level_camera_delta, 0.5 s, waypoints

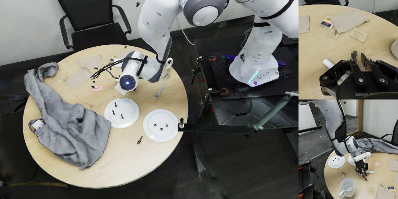R -104 887 724, -4 71 70, 100 -1 6, 24. Camera 925, 0 85 53, 100 0 0

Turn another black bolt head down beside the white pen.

R499520499499500501499
